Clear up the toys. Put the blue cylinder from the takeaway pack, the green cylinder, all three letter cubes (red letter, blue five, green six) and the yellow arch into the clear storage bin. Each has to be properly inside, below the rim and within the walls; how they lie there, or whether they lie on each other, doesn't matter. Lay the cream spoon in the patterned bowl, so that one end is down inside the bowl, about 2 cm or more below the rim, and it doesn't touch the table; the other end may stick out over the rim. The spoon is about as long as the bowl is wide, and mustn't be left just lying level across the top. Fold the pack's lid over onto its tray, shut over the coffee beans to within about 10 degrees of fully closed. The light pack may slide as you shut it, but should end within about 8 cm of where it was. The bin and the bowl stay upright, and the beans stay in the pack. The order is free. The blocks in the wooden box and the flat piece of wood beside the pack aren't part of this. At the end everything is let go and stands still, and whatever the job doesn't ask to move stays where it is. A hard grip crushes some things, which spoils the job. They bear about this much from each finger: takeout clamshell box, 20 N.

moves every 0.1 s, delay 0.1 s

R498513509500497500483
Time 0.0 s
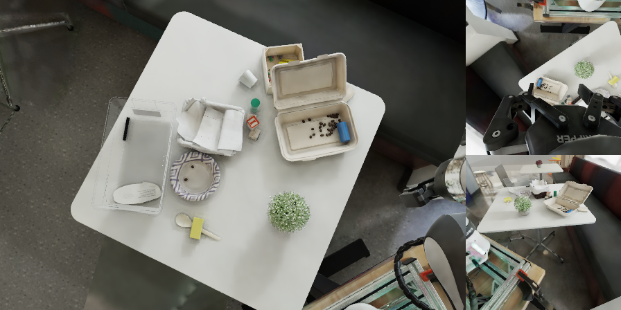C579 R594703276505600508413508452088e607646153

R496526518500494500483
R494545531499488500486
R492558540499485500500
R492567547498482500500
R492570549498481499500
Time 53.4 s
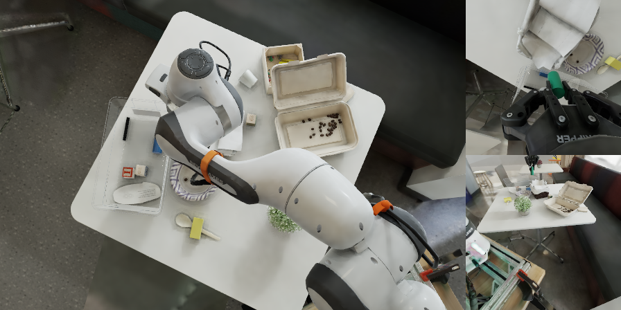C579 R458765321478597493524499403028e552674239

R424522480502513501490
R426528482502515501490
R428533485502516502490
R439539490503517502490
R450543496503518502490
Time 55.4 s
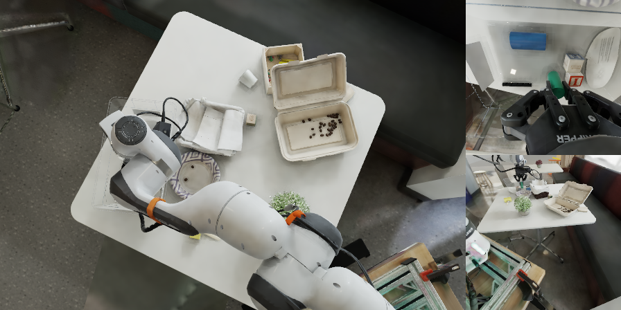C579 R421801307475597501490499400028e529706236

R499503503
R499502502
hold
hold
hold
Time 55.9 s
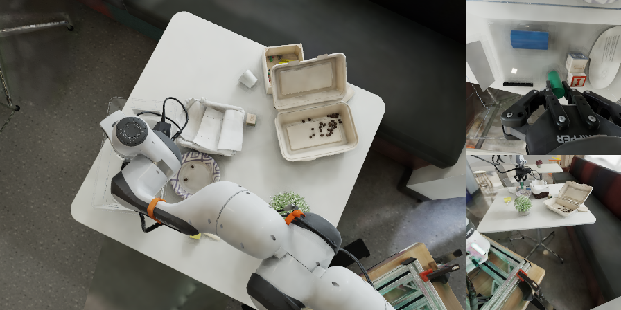C579 R420802308474597503490500400028e529707236

hold
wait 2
R501499499500500500529
R501499499500500500529
R501499499500500500528
R501499499500500500521
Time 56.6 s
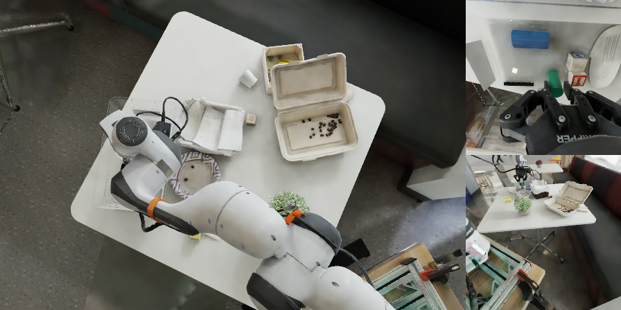C579 R420801308474597503490500401041e529706236

R504484498500500499511
R507469498
R518456499
R529448499499500499500
R552449503
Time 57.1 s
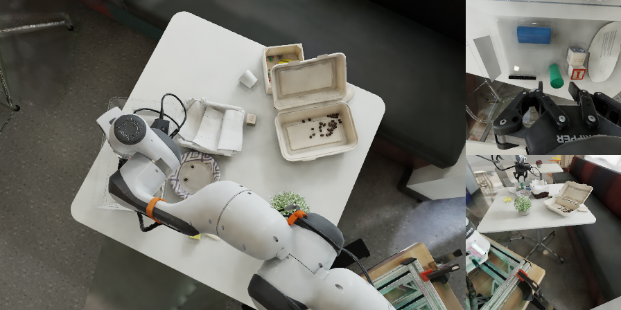C579 R420794310473596505489502401056e530702236

R569452506498500499500
R584460508
R591466506497498500500
R594472504497498500500
R594476503497498501500
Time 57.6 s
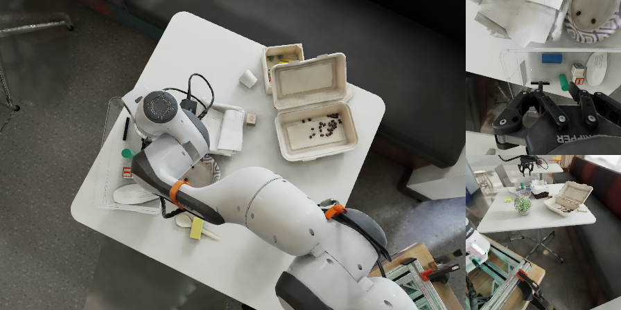C579 R442779319474596506487503401056e543681238

R592480502497498501500
R591482503498498502500
R589486504498498502500
R588489506499498503500
R586496507499498503500
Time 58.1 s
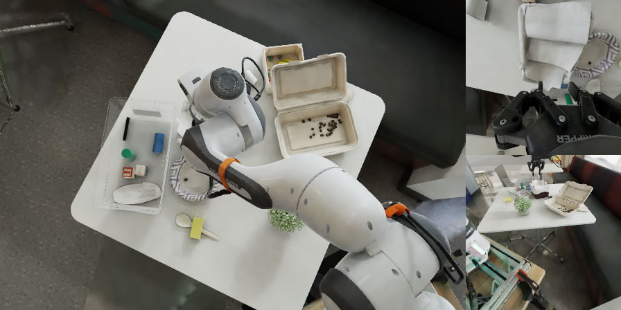C579 R475773328474596505487501401056e559666237

R584502509499499503500
R577514508499499503500
R569524509499499504500
R552537506500499504500
R539546504500499504500
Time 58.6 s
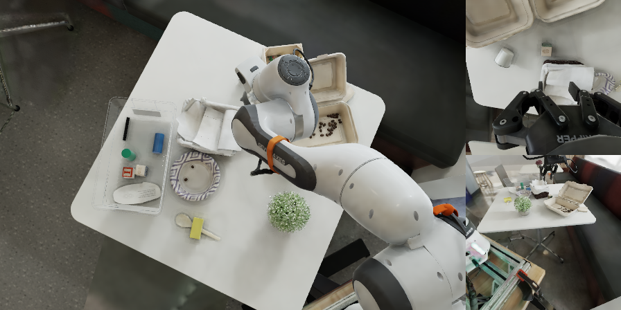C579 R507777336473596504486500401056e571661238

R521550502500499504500
R508550501500499504500
R500544501500499504500
R496537501500499504500
R495522502500499503500
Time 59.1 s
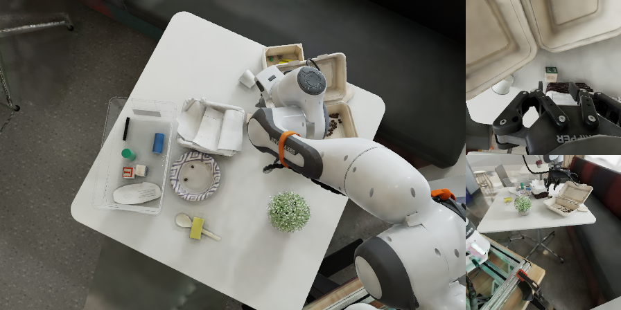C579 R516795336472596504486500401056e574667244

R496510504501499503500
R496501505501499503500
R496497505501499503500
R497497504500499503500
R497498503500499503500
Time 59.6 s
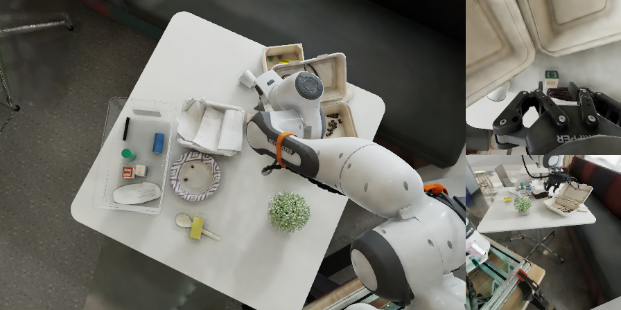C579 R515800336472596504486500401056e573670247

R498499502
hold
hold
hold
hold
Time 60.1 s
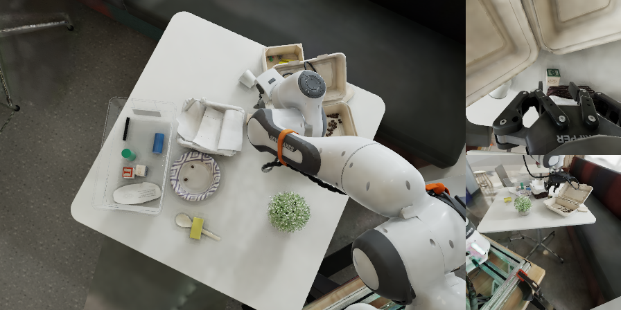C579 R515799337469595504486500401056e574670247

hold
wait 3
R499506500500501500500
R498513501500503500500
R496518501
R494520503
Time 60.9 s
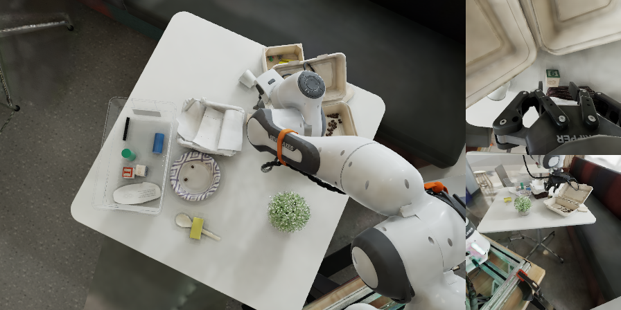C579 R515801337469595504486499401056e573671248

R493520504
R492518505
R493515505
R493512505
R494508504
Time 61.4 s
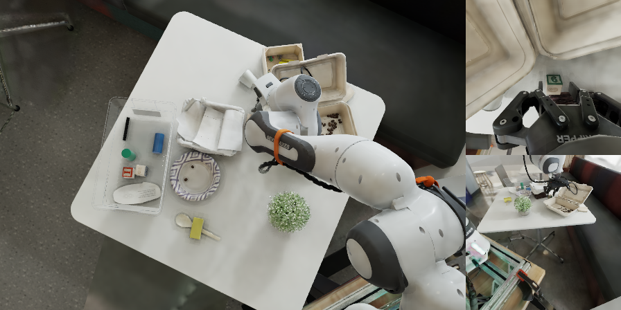C579 R513808337469595503485498401056e573675250

R496504503
R497502503
R498501503
R498500503
R498501502
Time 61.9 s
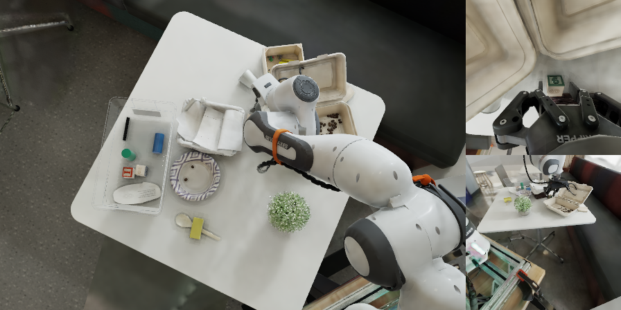C579 R512809337468595503485499401056e572676251

R498501501
hold
hold
R503501501
R504500501
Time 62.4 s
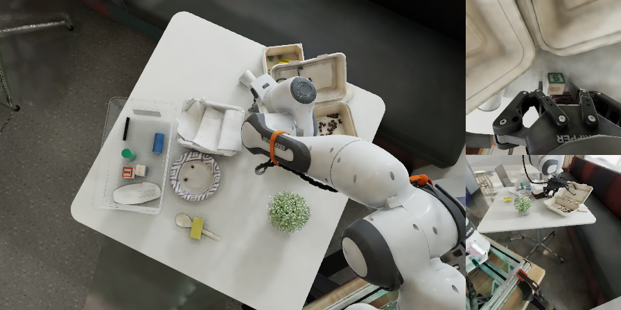C579 R511809337469595505484500401056e571676251

R503500500
hold
hold
hold
hold
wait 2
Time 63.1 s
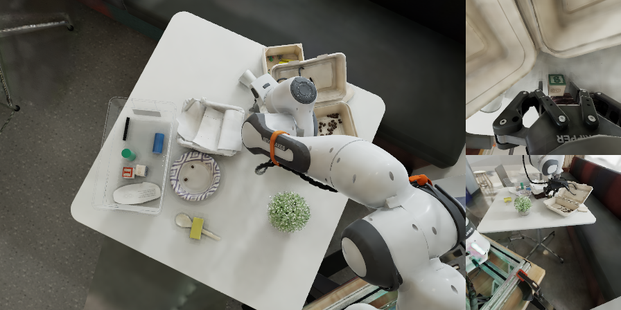C579 R512809338469595505484500401056e571676251

R501499500500500499460
R501500500500500500460
R500500499500500500460
R500499499500500500460
R500499499500500500466
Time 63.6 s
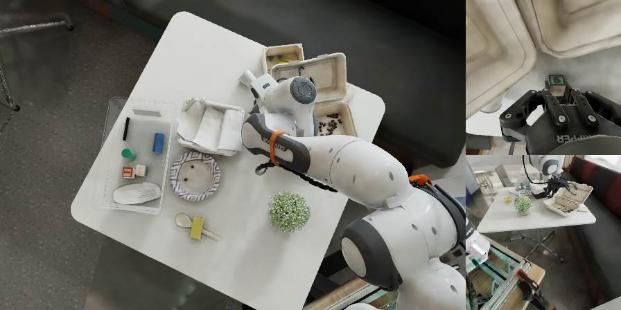C579 R512809338470595505484500401032e571676251

R500499499500500500470
R500499499500500500470
R505485499500500500470
R509470498
R515448495499500498490
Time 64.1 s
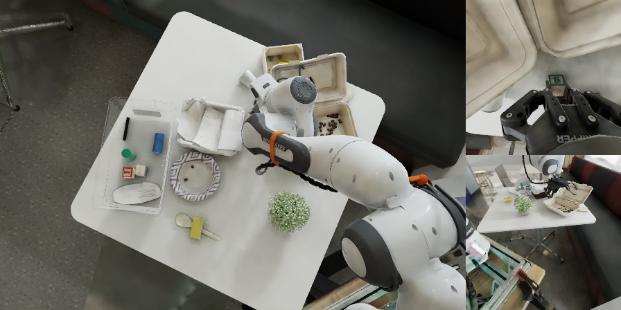C579 R512808338470595506484501401030e571675250

R521431490498499497490
R520424483497499496490
R517424479497499495490
R508439474496499494490
R499453472496498494490
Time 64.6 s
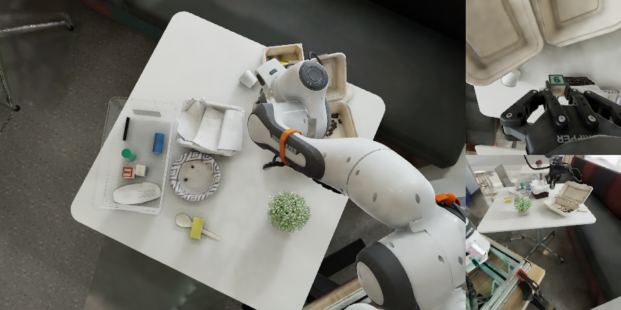C579 R516785339473596507484502401030e573664241

R483472471497498494490
R472485471497498495490
R457493468497499495490
R448496465497499494490
R439494464497499494490
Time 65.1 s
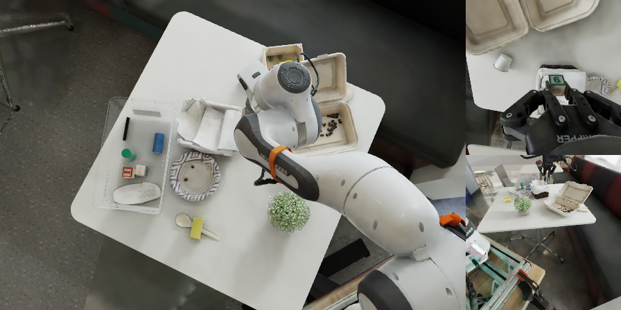C579 R505774330478597505485502401030e570657233

R434491464497499494490
R431490467497499494490
R431491470498499494490
R430493472498499494490
R429496474497499493490
